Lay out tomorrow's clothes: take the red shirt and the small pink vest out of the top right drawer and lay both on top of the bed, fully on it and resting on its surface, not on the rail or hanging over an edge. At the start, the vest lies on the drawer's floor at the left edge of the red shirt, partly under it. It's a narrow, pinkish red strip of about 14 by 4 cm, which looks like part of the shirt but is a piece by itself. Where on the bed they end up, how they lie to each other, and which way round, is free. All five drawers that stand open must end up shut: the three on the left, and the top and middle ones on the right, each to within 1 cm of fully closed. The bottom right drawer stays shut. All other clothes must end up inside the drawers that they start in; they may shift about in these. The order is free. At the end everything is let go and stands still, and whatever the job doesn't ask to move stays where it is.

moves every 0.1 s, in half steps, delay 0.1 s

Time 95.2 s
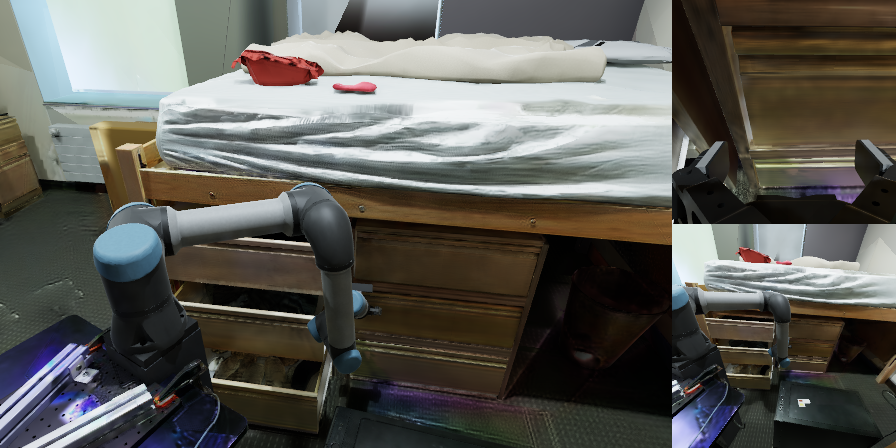C529 R524749535518571568598495480085

R370368420506506485500
R383374430504506487500
R403388441504504489500
R430412457503504491500
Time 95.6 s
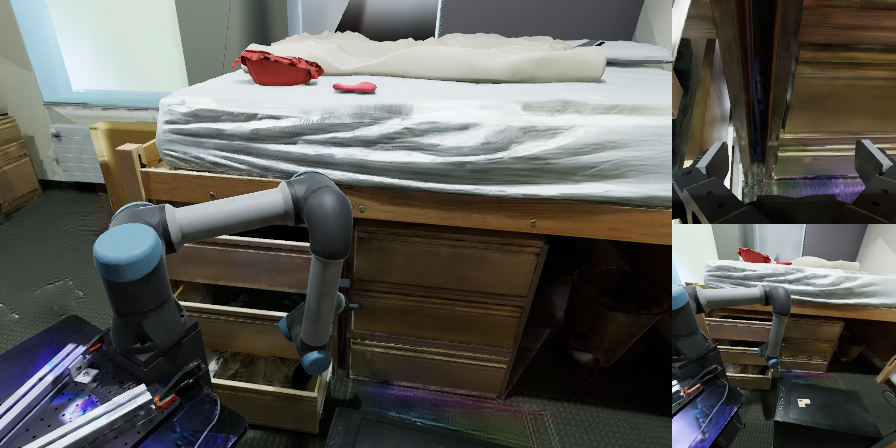C529 R508735526523568569597490478085

R457438471501502494500
R477460483
R492474491
R499484496
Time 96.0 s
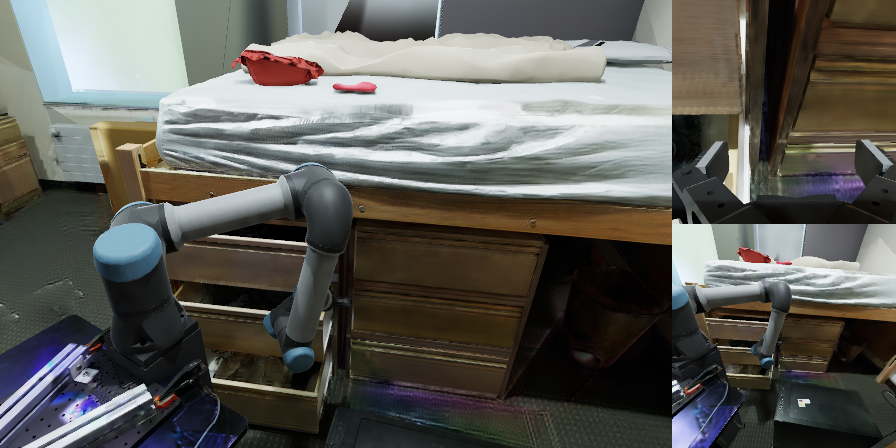C529 R500728522525567569597488477085

R504488497
R506490497
R506492499
R506494499
